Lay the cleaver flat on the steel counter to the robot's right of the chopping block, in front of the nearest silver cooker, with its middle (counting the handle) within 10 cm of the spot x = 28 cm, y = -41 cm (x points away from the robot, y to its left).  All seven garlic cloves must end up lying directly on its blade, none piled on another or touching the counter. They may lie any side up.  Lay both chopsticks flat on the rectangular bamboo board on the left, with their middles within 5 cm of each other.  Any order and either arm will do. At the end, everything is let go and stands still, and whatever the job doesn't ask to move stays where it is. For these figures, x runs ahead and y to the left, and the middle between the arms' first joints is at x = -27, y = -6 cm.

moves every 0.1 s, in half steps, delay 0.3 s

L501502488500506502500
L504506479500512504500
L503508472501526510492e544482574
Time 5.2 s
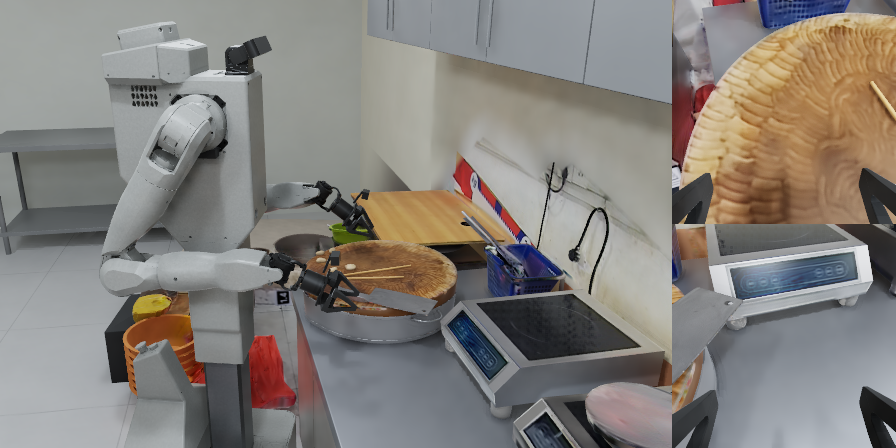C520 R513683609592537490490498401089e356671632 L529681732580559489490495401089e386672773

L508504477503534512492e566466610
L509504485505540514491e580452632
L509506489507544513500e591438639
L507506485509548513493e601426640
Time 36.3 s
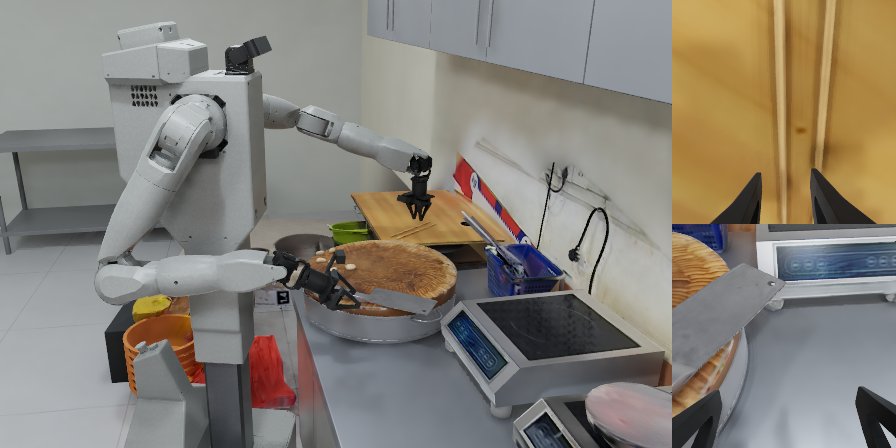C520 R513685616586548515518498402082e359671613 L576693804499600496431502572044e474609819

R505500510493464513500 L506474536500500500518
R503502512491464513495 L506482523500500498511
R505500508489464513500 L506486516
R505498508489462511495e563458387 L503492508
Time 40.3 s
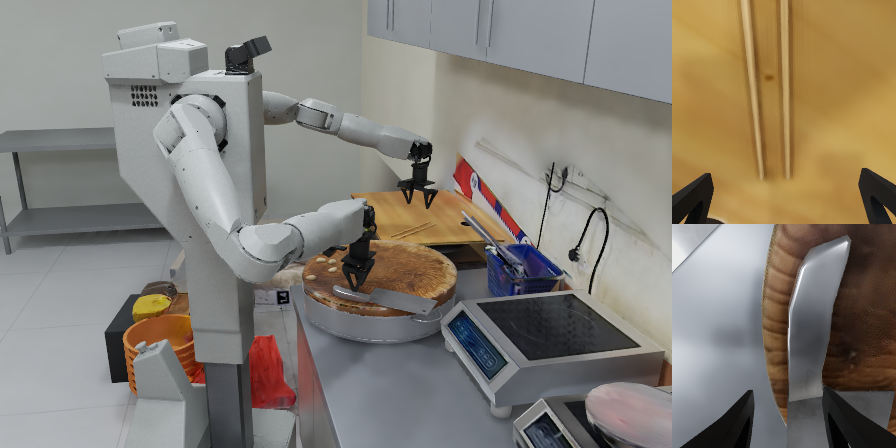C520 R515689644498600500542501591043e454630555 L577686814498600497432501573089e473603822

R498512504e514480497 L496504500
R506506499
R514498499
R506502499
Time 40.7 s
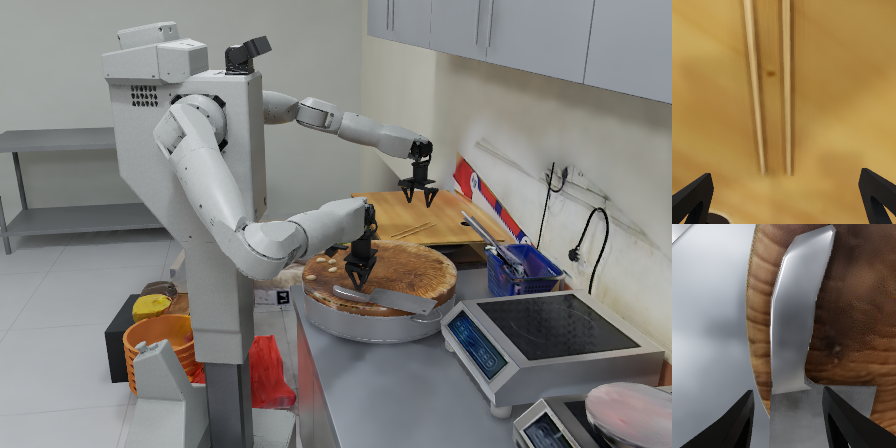C520 R515692646499600499538501592043e456629556 L578684814499600497432502573089e473603822

hold
hold
hold
R498510500
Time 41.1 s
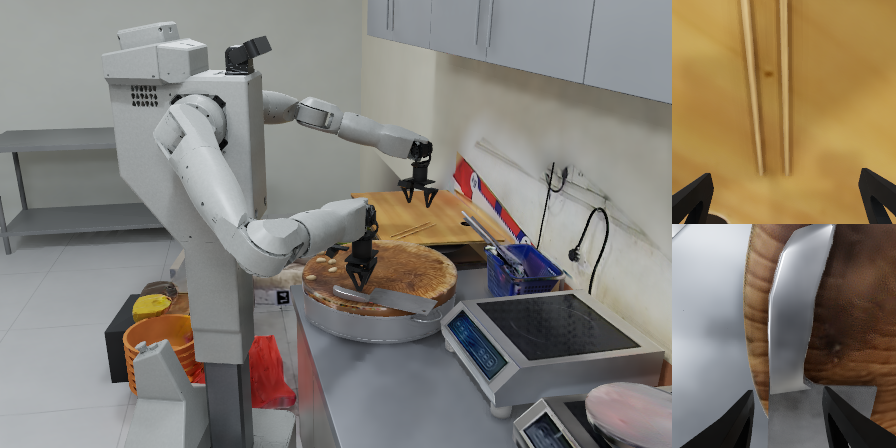C520 R517691646500600500539500592043e457628556 L578685814499600497432502573089e473603822

R496518502502502500500
R496530502502504500500
R492540501500506500500
R494540501
R494532503e504500504
R498520502e508494501
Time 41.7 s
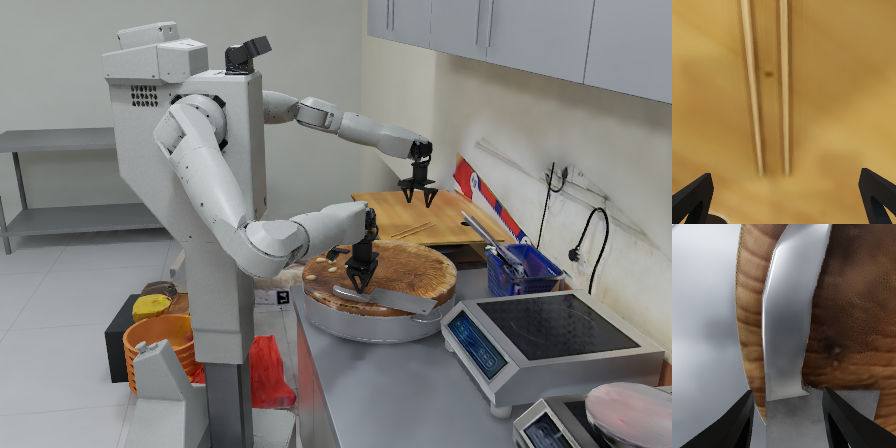C520 R517696646501600500542499591043e456629556 L578685814499600497432502573089e473603822

R502510500
R508502499500500500460
R502500502500500500460
R500500502500500500471
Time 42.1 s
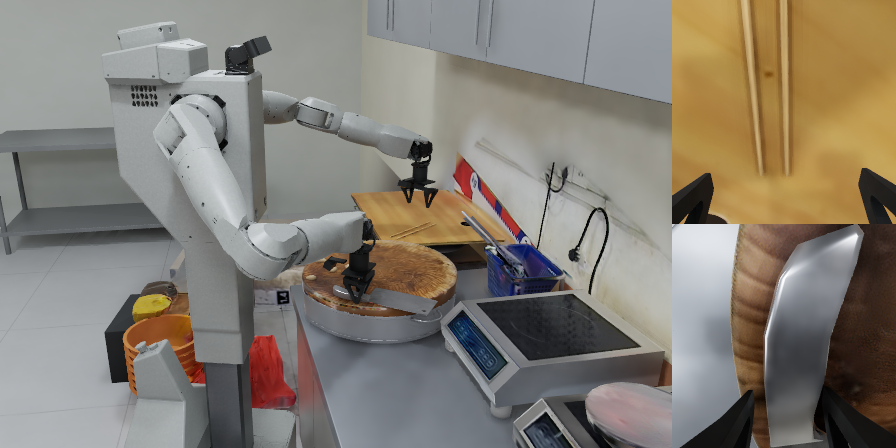C520 R516701646500600500542499591036e456630556 L578685814499600497432502573089e473603822

R500500502500500500471
R500500502500500500471
R498488502
R500478502
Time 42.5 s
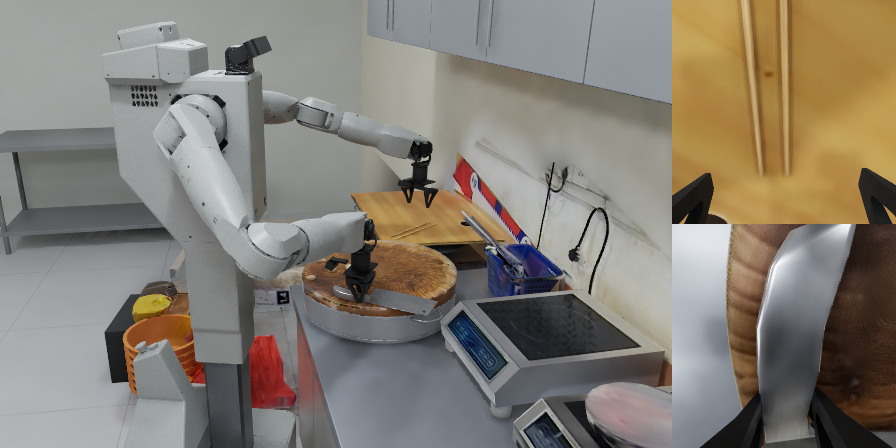C520 R516701646500600500542499591030e456629557 L578685814499600497432502573089e473603822

R500462500
R504444502
R510444503
R514456499
R508476495
R502488498e508484495
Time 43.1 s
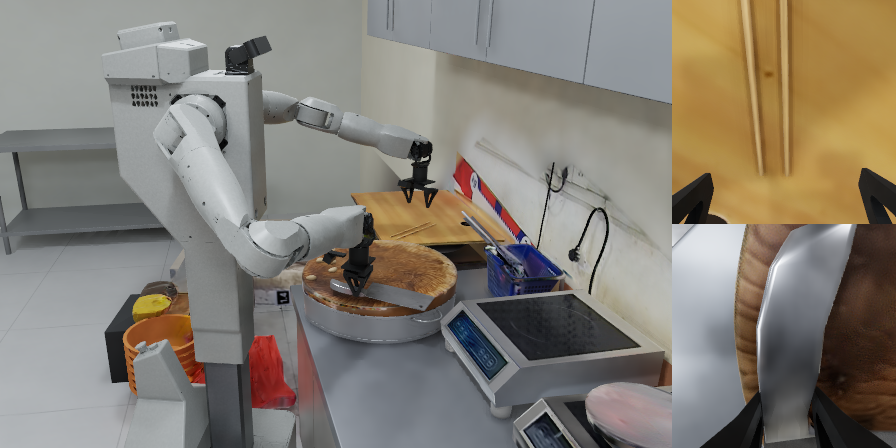C520 R515693647499600501541499591030e457628556 L578685814499600497432502573089e473603822

R504492500e508486495
R510488501
R512486501
R510488501
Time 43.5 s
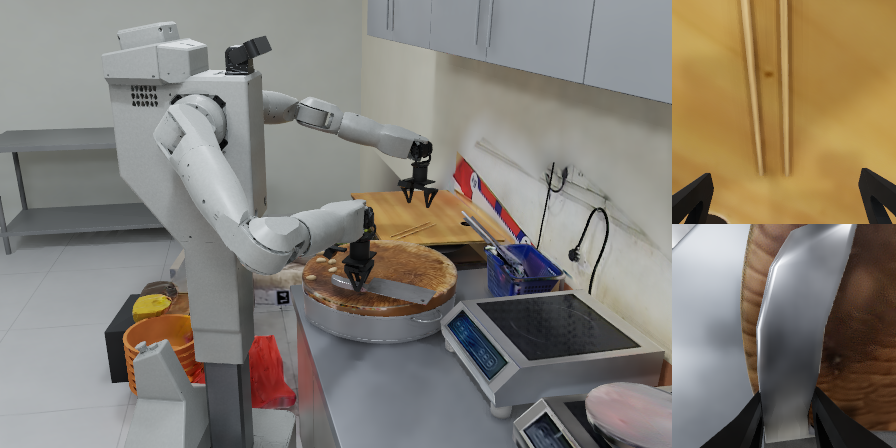C520 R514693647498600500541501591030e458626555 L578685814499600497432502573089e473603822

R506494501
R502496502
hold
hold
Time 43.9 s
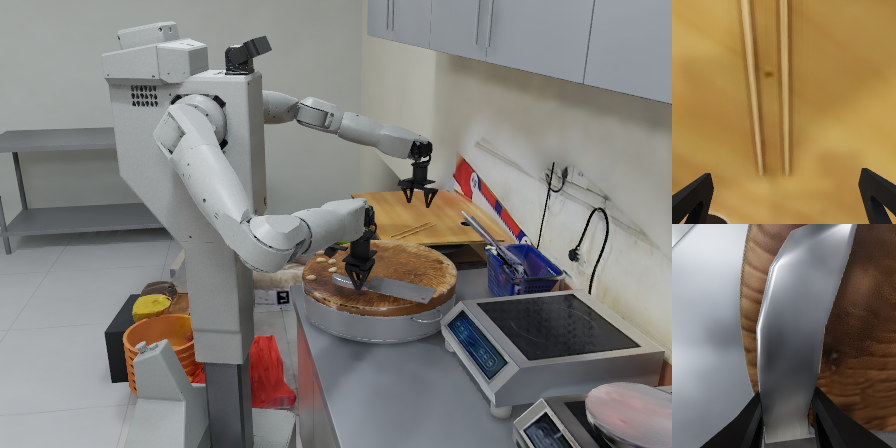C520 R516691647500600501541500591030e458625555 L578685814499600497432502573089e473603822

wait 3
R499500486
R499500470
R496500446
R495502430
R494506422
R492510422498500504490
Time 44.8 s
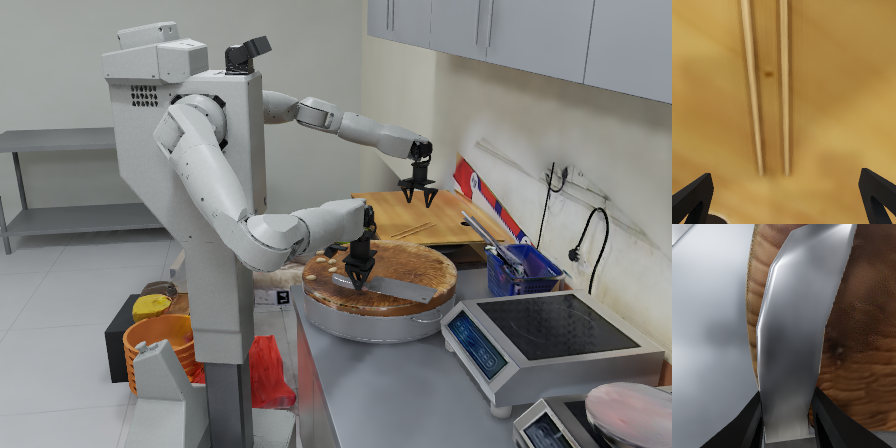C520 R516691641501600501541499591030e455623551 L578685814499600497432502573089e473603822

R490518427
R491522429
R491532431498502502490
R491538431
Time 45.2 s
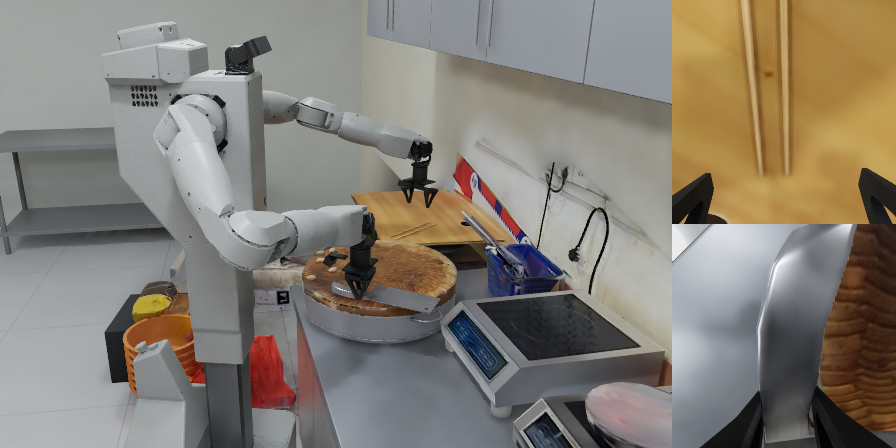C520 R515692627500600501541499591030e447619544 L578685814499600497432502573089e473603822

R489546435496502504490
R489548437
R490552443
R490554447498500504490
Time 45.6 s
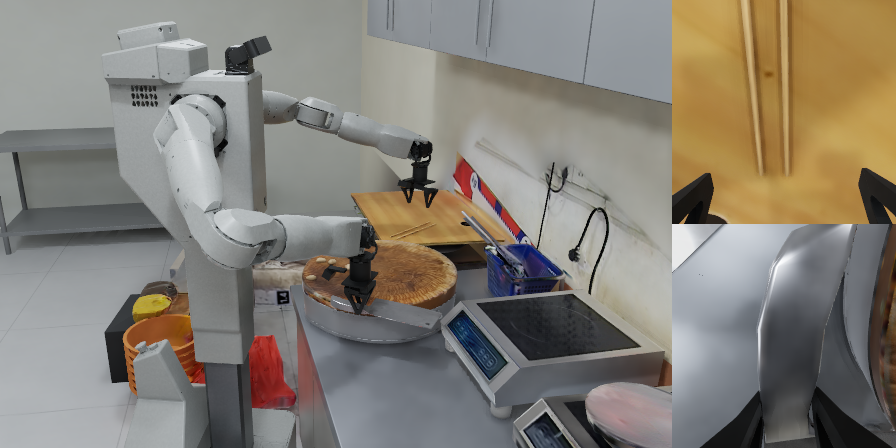C520 R515698616499600500541500591030e442617541 L578685814499600497432502573089e473603822

R488560447
R491560453
R491562455
R490562461498500504490
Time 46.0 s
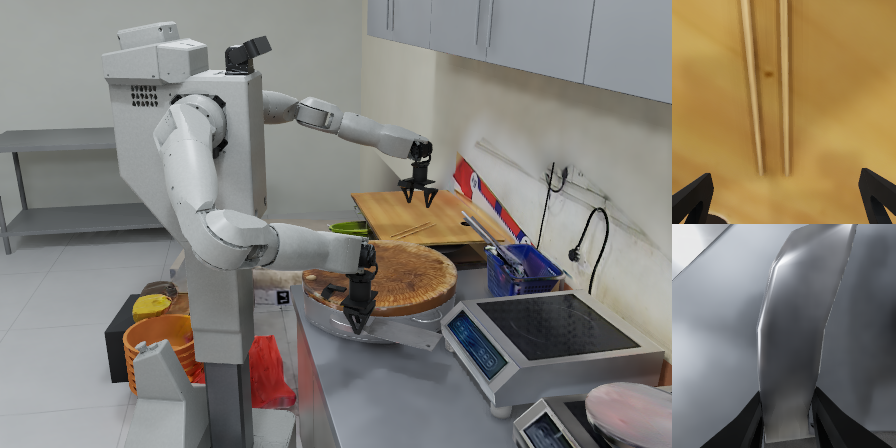C520 R514708606498600499541501591030e438617539 L578685814499600497432502573089e473603822

R492542477e491520507
R493538487e495522509
R491542493
R491544495
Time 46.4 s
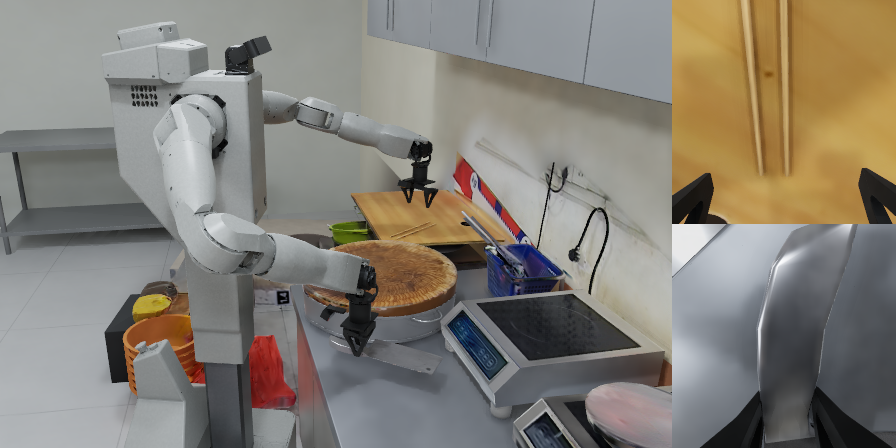C520 R513718597497600498542503591030e436619539 L578685814499600497432502573089e473603822

R491530495
R494524497
R498522500
R496524502
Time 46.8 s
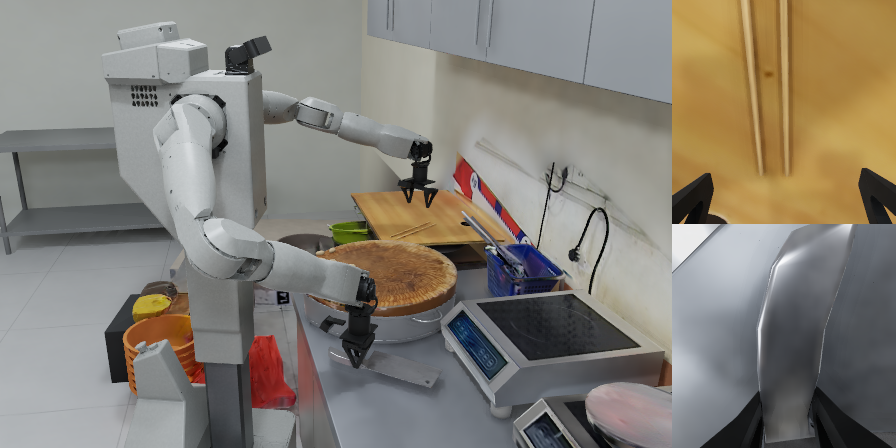C520 R513724596497600498542503591030e435622541 L578685814499600497432502573089e473603822

R492522503
R494518501
R494518501
R496518500
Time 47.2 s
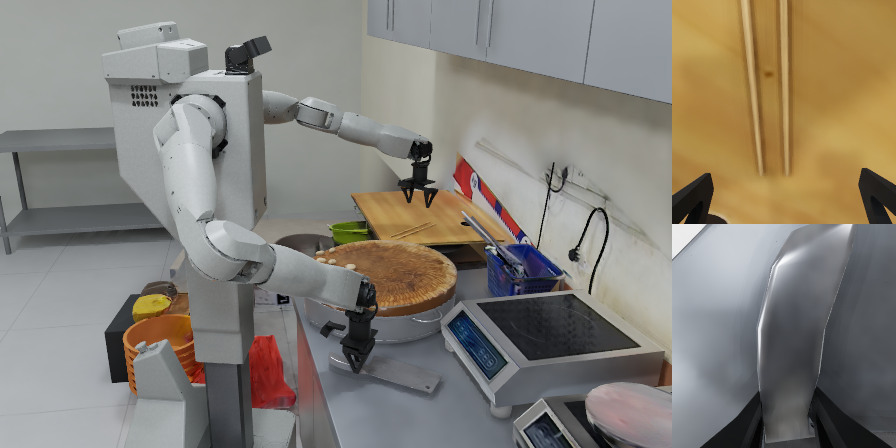C520 R513727596497600498542503591030e436623541 L578685814499600497432502573089e473603822

R494516501
R494510501500500502515
R494504501500500502515
R496502500500500502514
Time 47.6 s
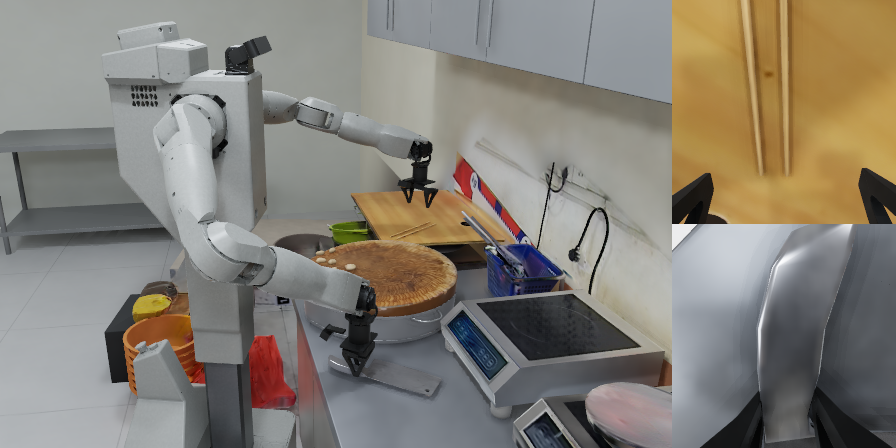C520 R513730596497600498541503591030e436624542 L578685814499600497432502573089e473603822

R494504501
R490508501
R492506501
R494504501
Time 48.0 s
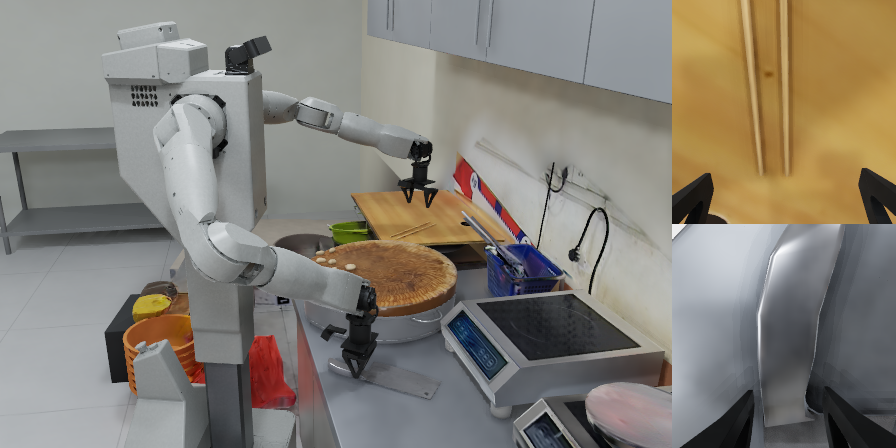C520 R514729596498600498541503591043e436624542 L578685814499600497432502573089e473603822

R496502500
hold
R498486500
R498472500
R497450508
R497432512
R496428521
R493434533500498498500
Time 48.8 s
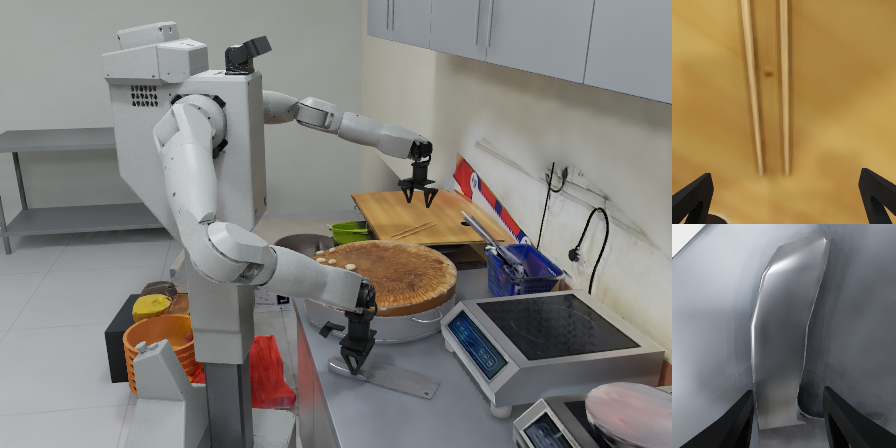C520 R512726599496600499540503591043e436623541 L578685814499600497432502573089e473603822

R485446546500492498500
R481452552502490498500
R480456558502488500500
R480460556502488500500
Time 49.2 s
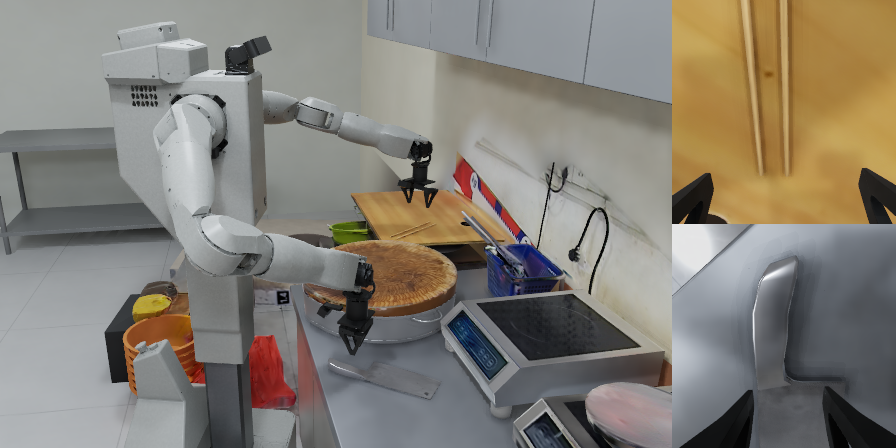C520 R510713603497600497539504592043e435619539 L578685814499600497432502573089e473603822

R482460560502486498500e507512507
R479462565502486498500e507516511
R475466565502486500495
R471470565502486500495
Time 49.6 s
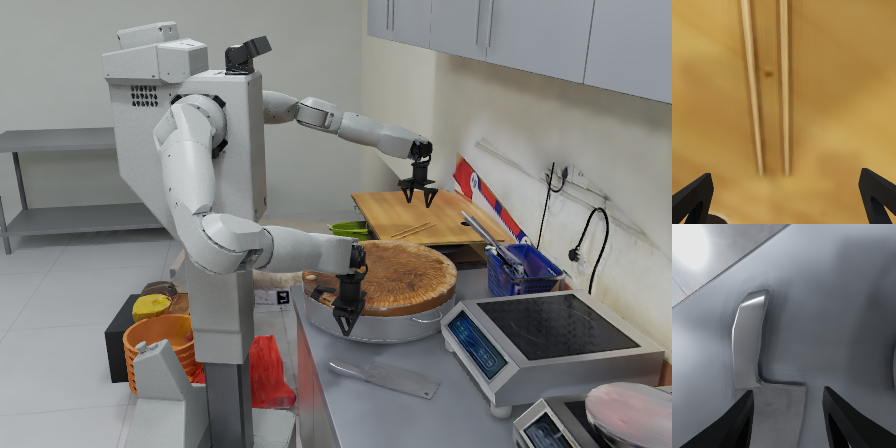C520 R506704614498600498531503595043e436619540 L578685814499600497432502573089e473603822

R475470565500488500494
R477470567502488500500
R477474571502486500500
R477476569502486498500
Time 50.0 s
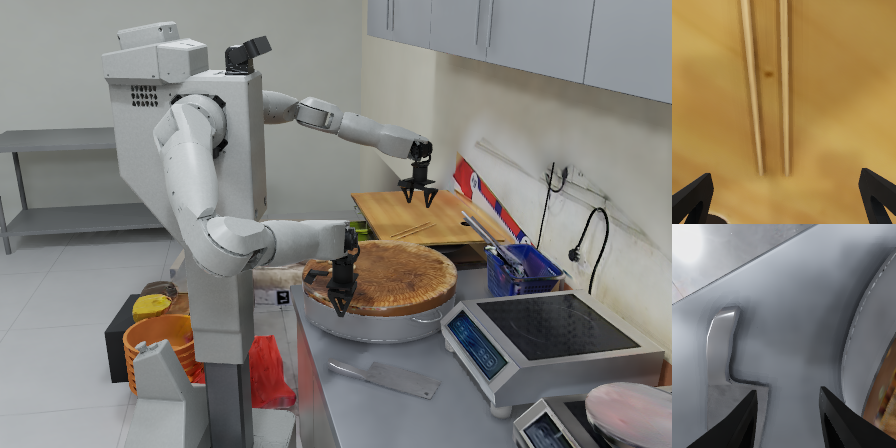C520 R501697628498600498522503598037e440622543 L578685814499600497432502573089e473603822

R475482571502486500495
R475484573502486500495
R475488573502486498495
R474490575502486498500
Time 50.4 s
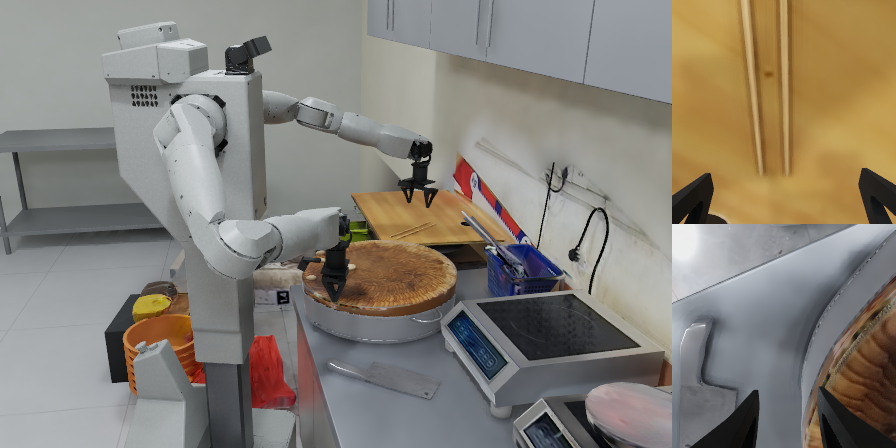C520 R497694639498600498514502599034e444625547 L578685814499600497432502573089e473603822

R473494571502488500500
R475496573502488500500
R475496573502486498500e551510541
R476498575502486498500e555504545
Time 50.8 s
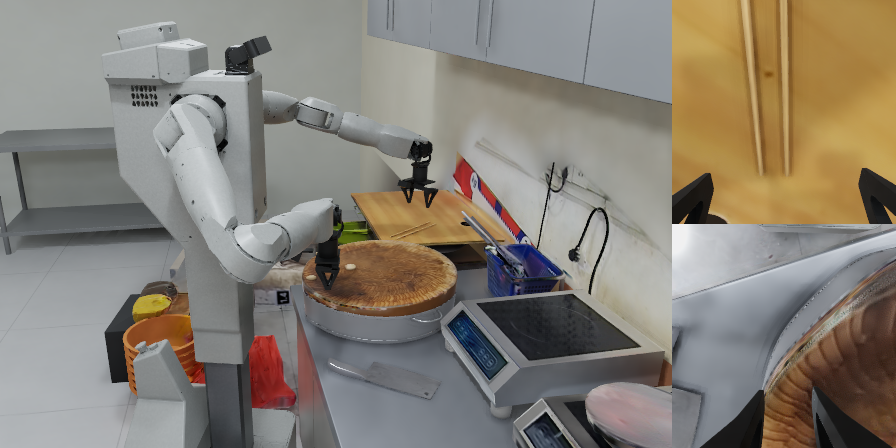C520 R491692654499600499504501600030e452630554 L578685814499600497432502573089e473603822

R484490574502488498500
R489488569502490496500
R487496546502494498500
R484502538e529500527
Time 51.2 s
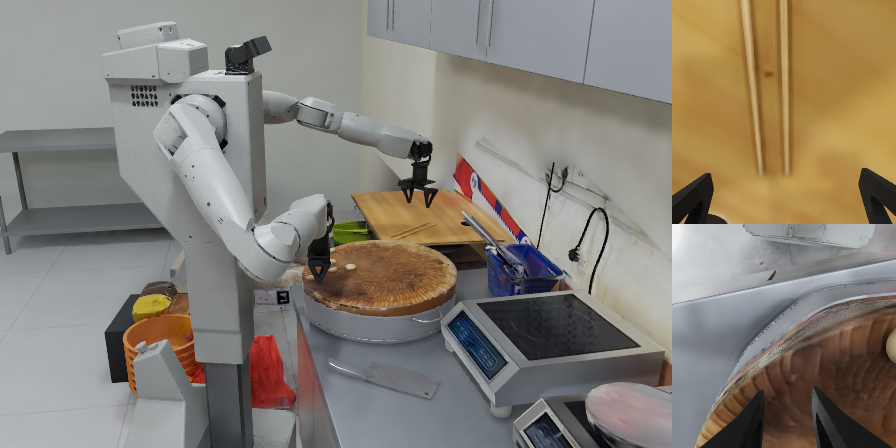C520 R486692666499600500497500600030e459633561 L578685814499600497432502573089e473603822

R486504536500498500500e531498527
R492500535
R501494530
R496502523
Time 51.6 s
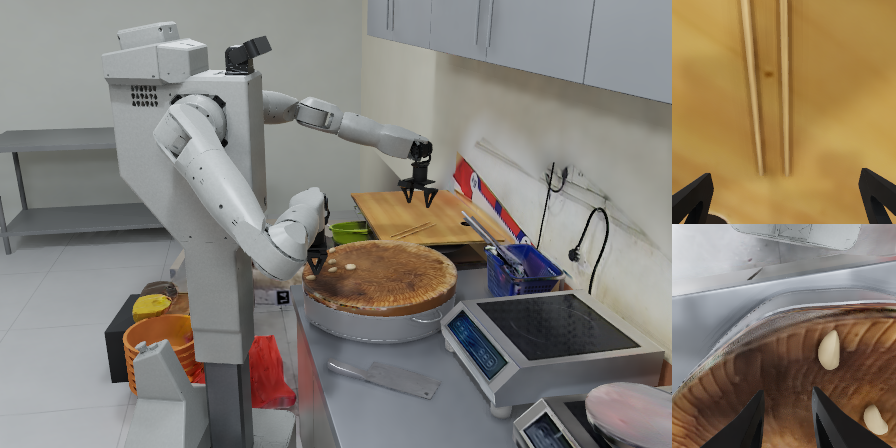C520 R482693675499600500493500600030e465635569 L578685814499600497432502573089e473603822

R496508517
R497508514
R495508513e511498513
R495508509e511496509
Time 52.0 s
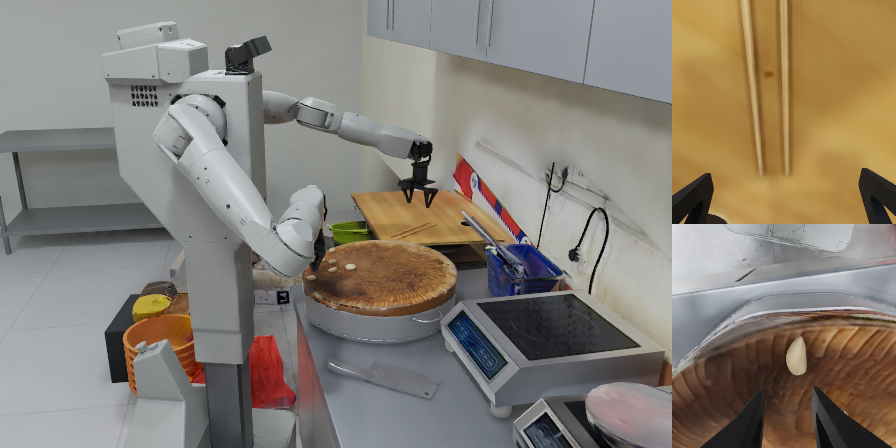C520 R482692681500600501492499600030e468636572 L578685814499600497432502573089e473603822

R499508506
R507508505
R504512500
R504506500
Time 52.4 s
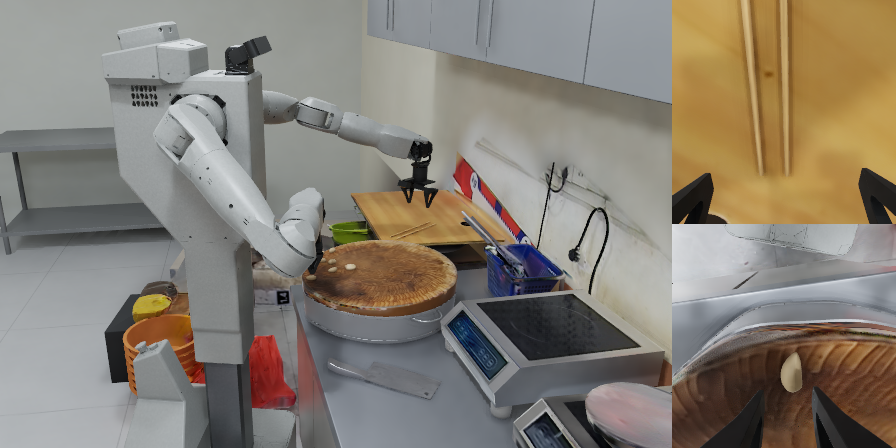C520 R480694682499600500493500600030e469637574 L578685814499600497432502573089e473603822

hold
hold
hold
R498508500
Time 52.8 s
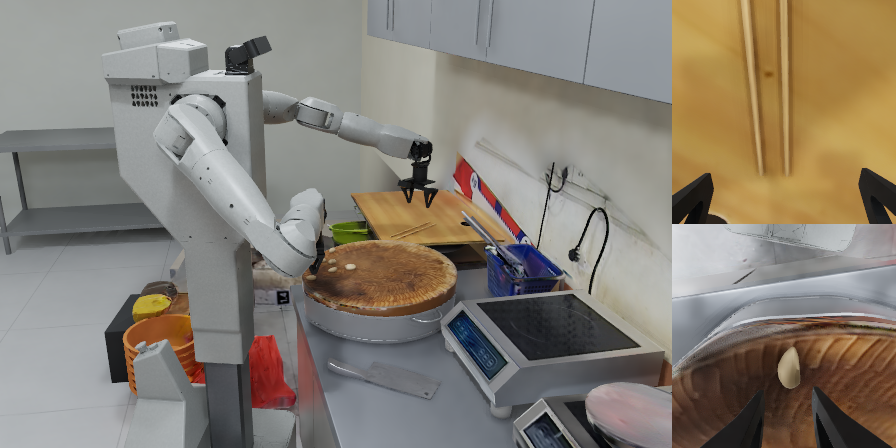C520 R481695682500600500493500600030e469637574 L578685814499600497432502573089e473603822

R494514501
R494522499
R494528501
R498526500
R498522500e480520502
R500516500e480520502
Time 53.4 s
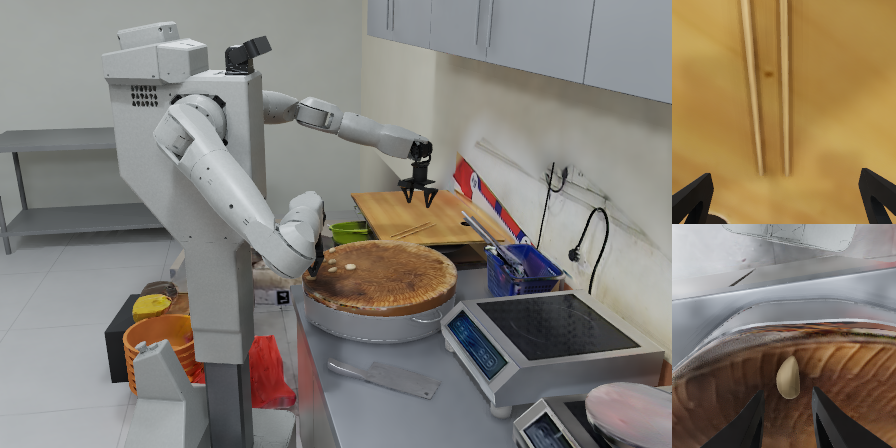C520 R480699682500600500493500600030e467638574 L578685814499600497432502573089e473603822

R496514500
R496508496500500500470
R498506496500500500470
R500504500500500500484
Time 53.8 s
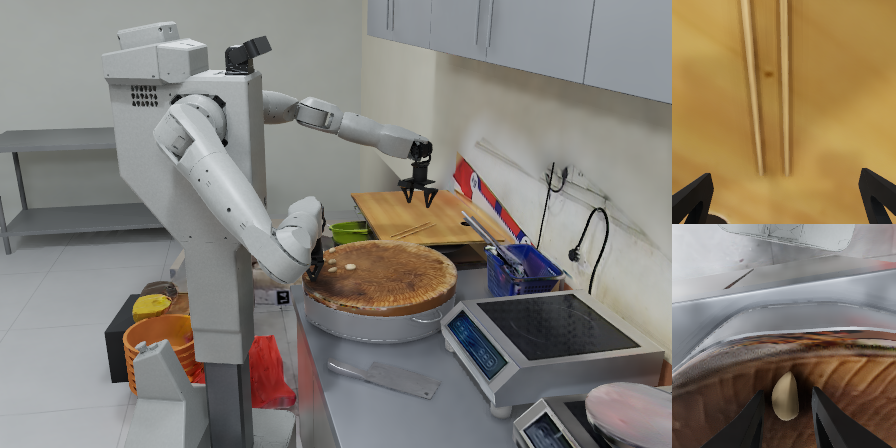C520 R480701682500600501494499600030e465640575 L578685814499600497432502573089e473603822

R498504500500500500492
R498504500500500500492
R500504498500500500492
R500486500
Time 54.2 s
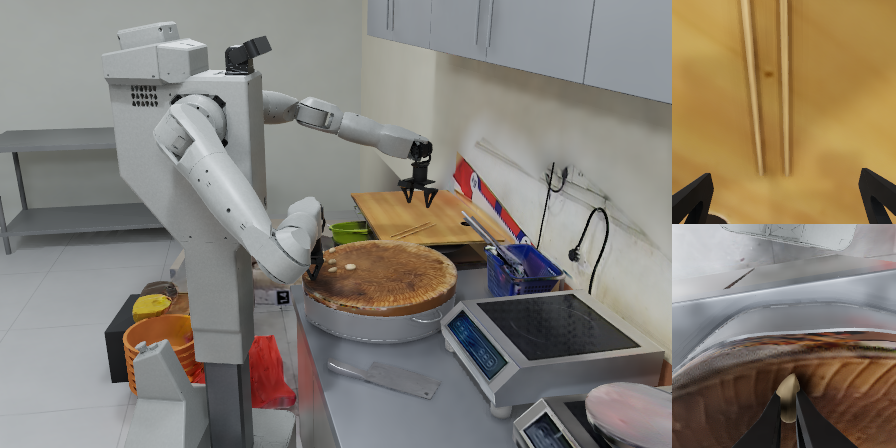C520 R480701682501600500493500600009e465640575 L578685814499600497432502573089e473603822

R498466500
R500454500
R502448502
R506466499
R502486500
R502496500
hold
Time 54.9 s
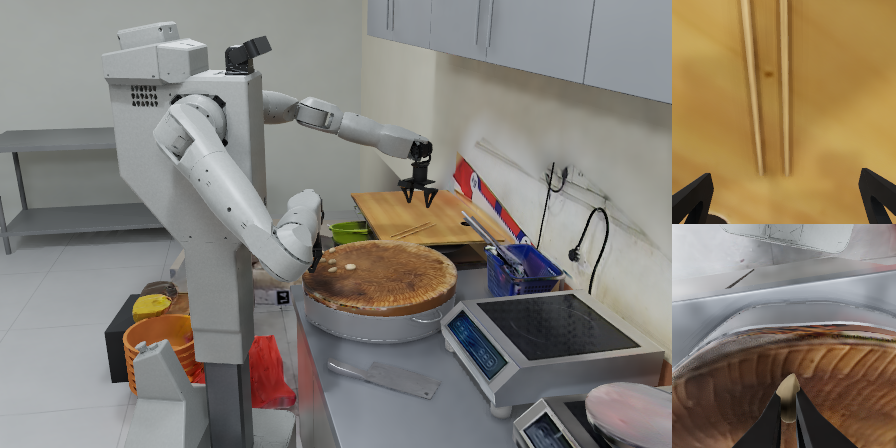C520 R480694683501600501492499600009e467639575 L578685814499600497432502573089e473603822

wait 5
R509500489
R520500476
R534500458
R549498445
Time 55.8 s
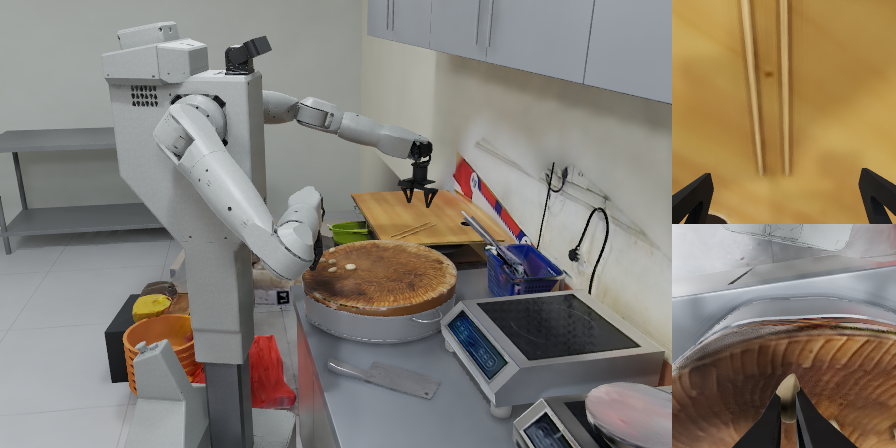C520 R480693683501600501493499600009e467638573 L578685814499600497432502573089e473603822

R554498438498506500492
R554498438498508500492
R550500441500510500492
R550500441500510498492
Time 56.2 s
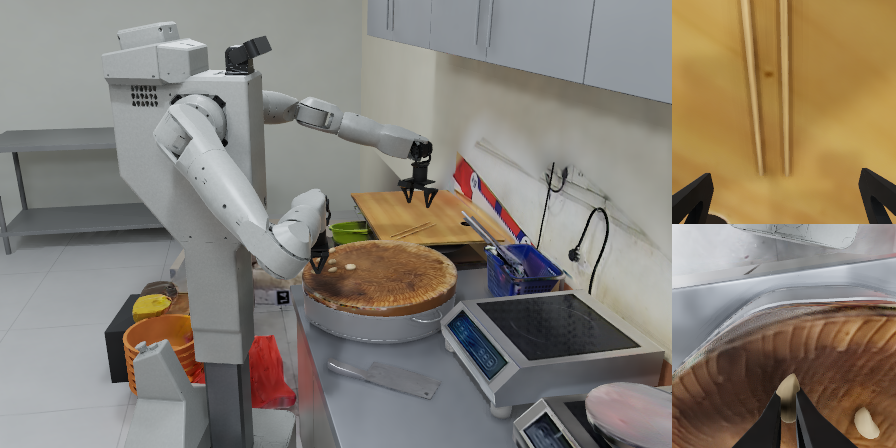C520 R487693674500600500493500600009e465634567 L578685814499600497432502573089e473603822

R550500441500510498492
R550500441500512500492
R550498441500512500492
R550498441500512500492e491468471
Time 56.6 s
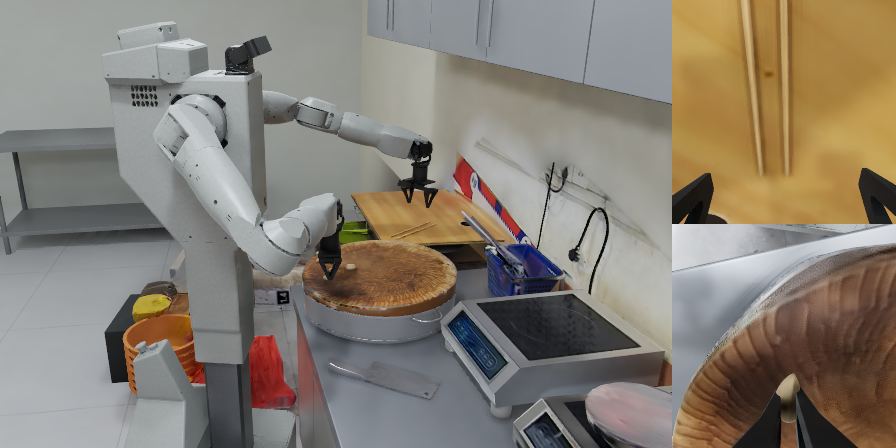C520 R497693661500600500501500600009e461628560 L578685814499600497432502573089e473603822

R550498441500510500492e491468473
R554496440498510498492
R550500441498512498492
R548500443500512500492
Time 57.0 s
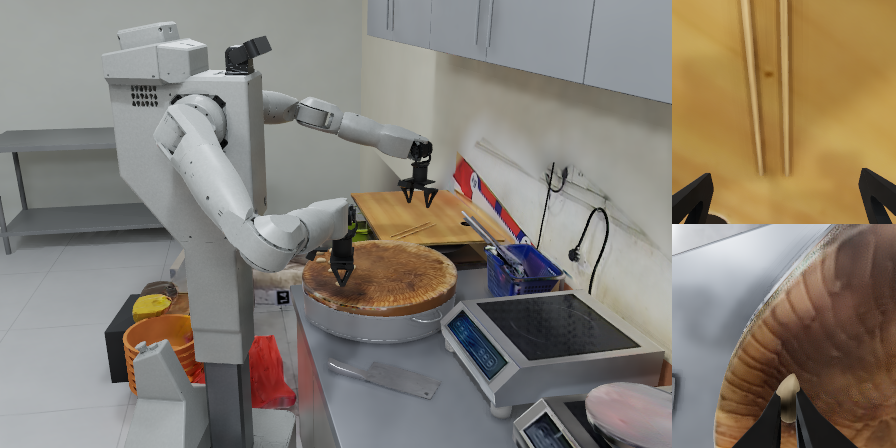C520 R507693650500600500508500600009e459624554 L578685814499600497432502573089e473603822

R548504441500512500492
R550504441500512498492
R548508443500510500492
R546512443500510500492
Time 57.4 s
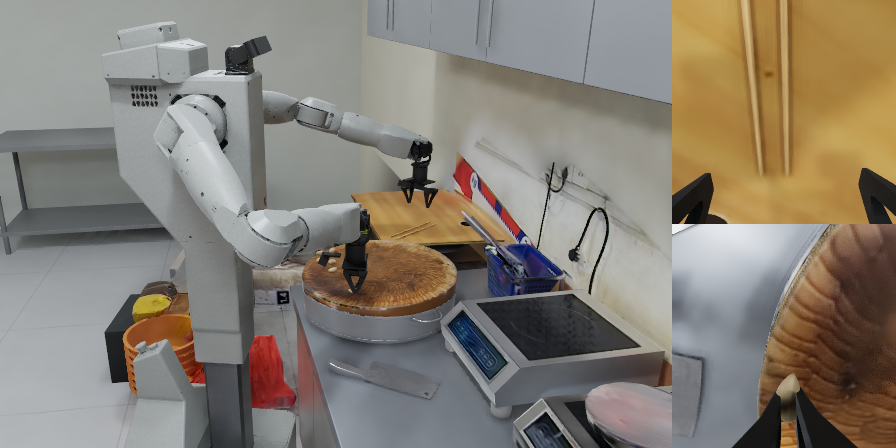C520 R516694639500600500516500599009e457620551 L578685814499600497432502573089e473603822

R548514443500512500492
R548516443500512498492
R548518443500510498492
R547520445500510500492
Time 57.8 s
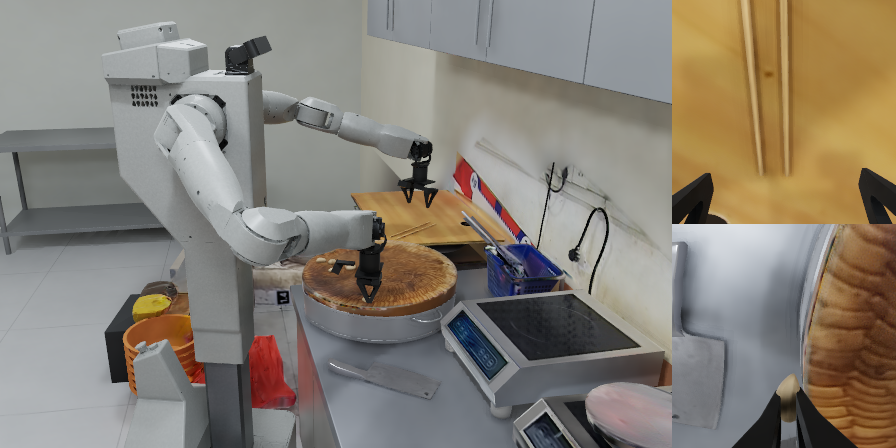C520 R524696630499600500522500597009e456619549 L578685814499600497432502573089e473603822

R547524445500512500492e496510504
R549524445500512500492e499512506
R545526447500510500492
R537534448500510500492
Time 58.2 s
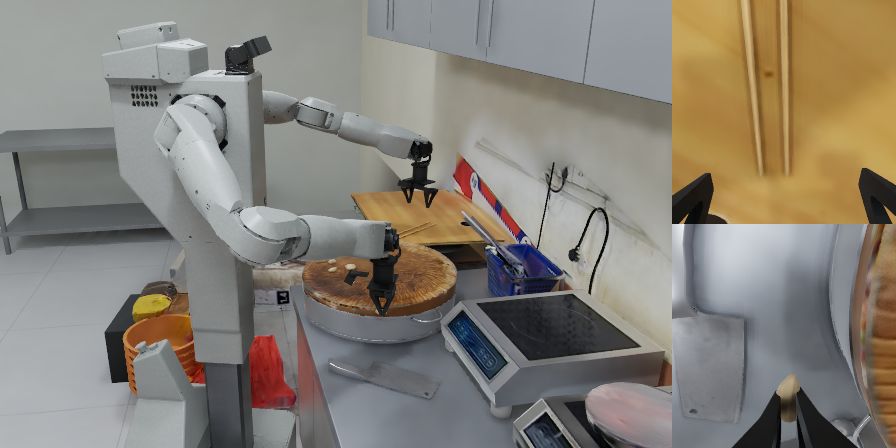C520 R533700619500600500530500595009e455619549 L578685814499600497432502573089e473603822

R541530451500510500492
R543528451500510500492
R545526451500508500492
R545524451500508498492
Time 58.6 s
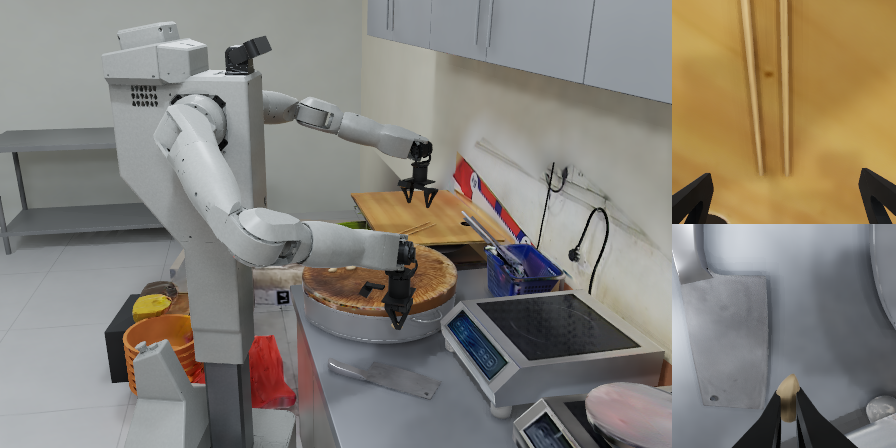C520 R542705607499600500538500592009e455620550 L578685814499600497432502573089e473603822

R545528451498506498492
R545528453500504500492
R542536455
R538540460
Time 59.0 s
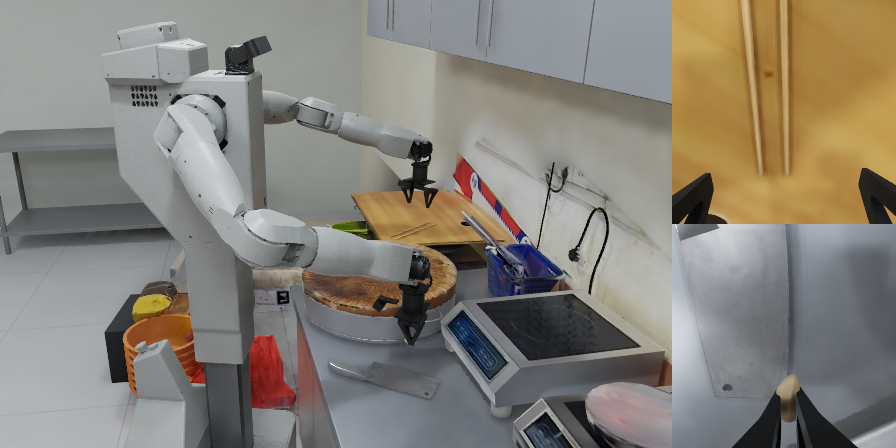C520 R550710597500600500544500590009e458621552 L578685814499600497432502573089e473603822

R522526478
R515528488
R511536493
R511542491
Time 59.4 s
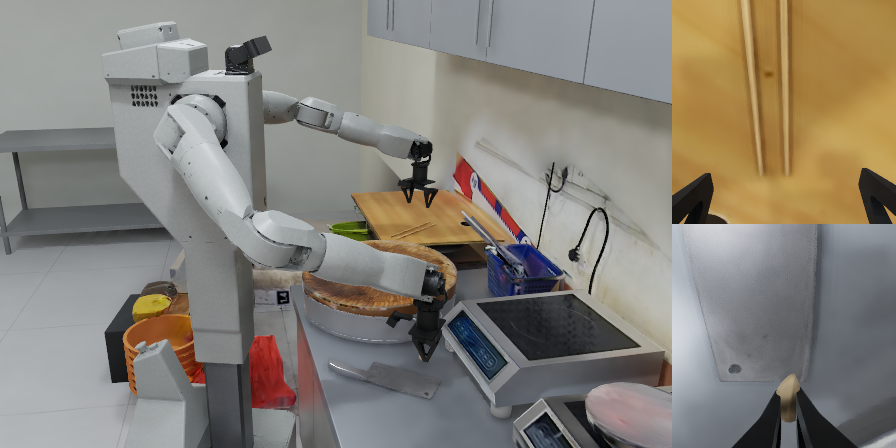C520 R557717588500600500545500589009e461623556 L578685814499600497432502573089e473603822

R502528496
R500522500
R500520502
R500520500e511496507
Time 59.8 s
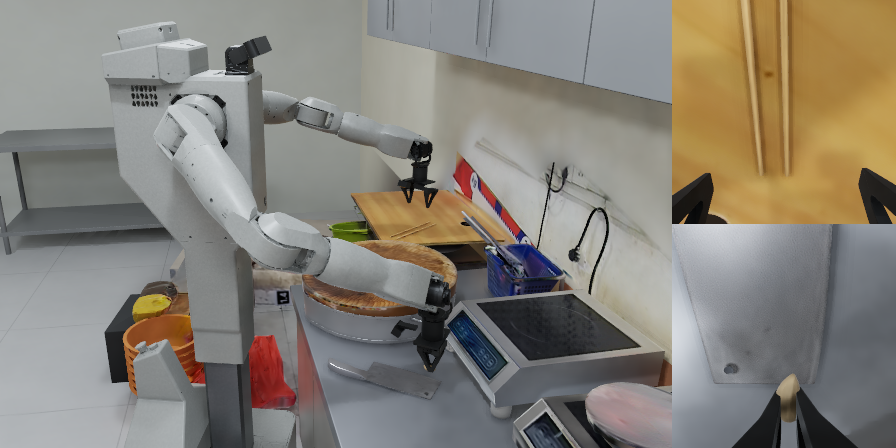C520 R559723587500600500545500589009e463625559 L578685814499600497432502573089e473603822

R498520502e513492505
R502512500
R510506501
R510506503
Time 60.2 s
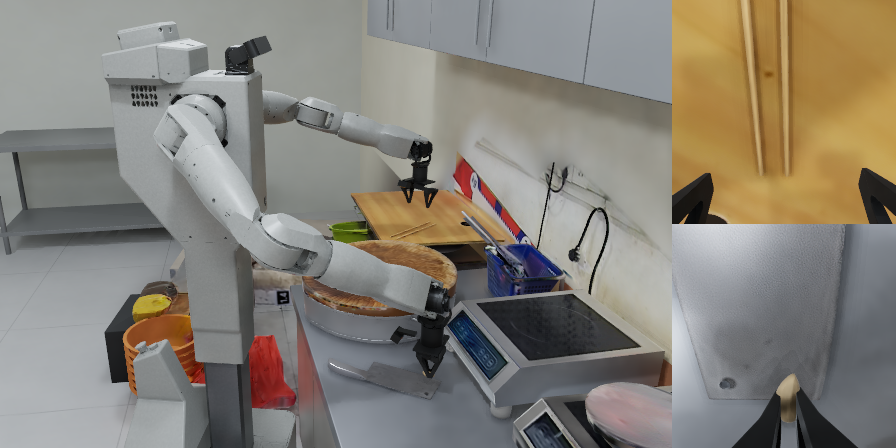C520 R557728587498600500543501590009e464626560 L578685814499600497432502573089e473603822

R506508503
R502504504500500498520
R502500502500500498520
R500498500500500500516
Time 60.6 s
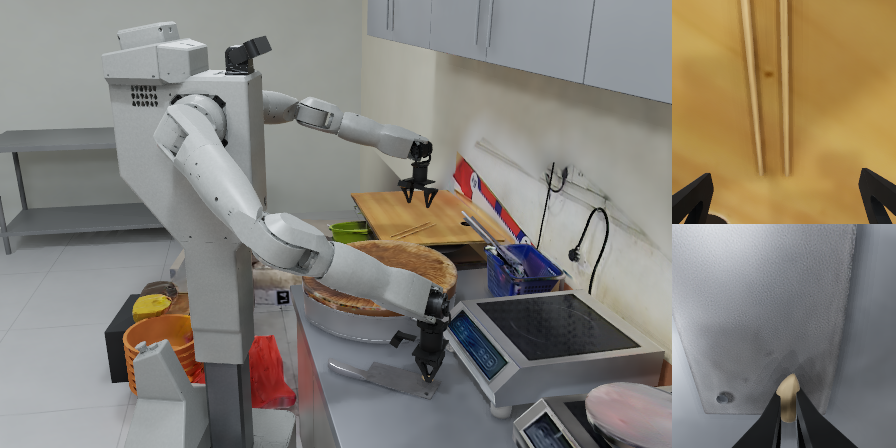C520 R559729587499600500544500590010e465626561 L578685814499600497432502573089e473603822

Re506492499
hold
hold
R508496503
